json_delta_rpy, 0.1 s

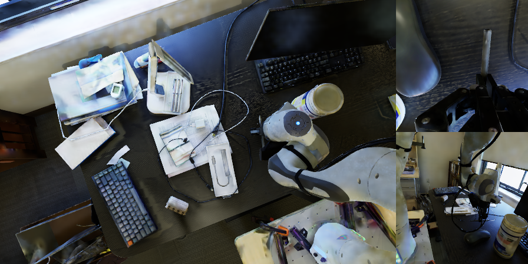R 478 67 54, 2 0 -100, 29 96 1, 9. Camera 498 333 1048, 8 -3 -100, -39 -92 0

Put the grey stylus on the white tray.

{"arm": {"position": {"x": -6.5, "y": 24.1, "z": 0.8}, "rotation": {"roll": -0.1, "pitch": 0.0, "yaw": 0.5}, "grip": 0.00}}
